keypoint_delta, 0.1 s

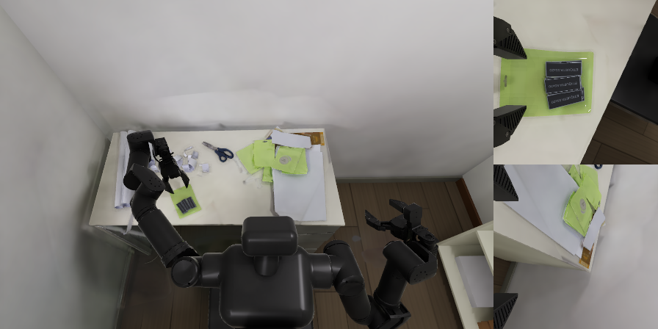R 491 1065 395, -31 58 76, 92 -1 38, 108. L -343 1225 543, 14 95 -28, -89 0 -45, 61. Camera 1278, -2 88 48, 100 2 0

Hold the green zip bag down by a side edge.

L501507500504500502496500497
